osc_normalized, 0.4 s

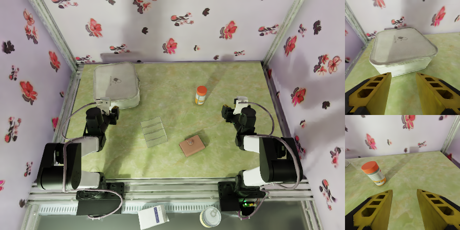R 371 -292 112, 93 9 -36, 6 -99 -10, 45. L 368 294 113, 92 -5 -39, -7 -100 -4, 45. Camera -170 0 972, 50 -1 -87, -1 -100 0

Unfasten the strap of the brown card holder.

[-0.145, 0.119, 0.141, -0.006, 0.004, 0.002, 0.24, -0.148, -0.123, 0.218, -0.006, 0.001, -0.001, 0.23]
